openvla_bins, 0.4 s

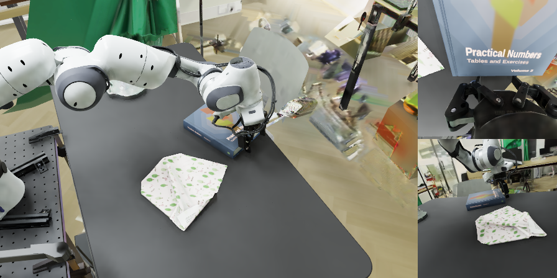R 167 16 1216, 21 69 69, 62 -64 46, 88. Camera 909, 0 -69 -72

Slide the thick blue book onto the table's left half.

128 128 128 128 128 128 254
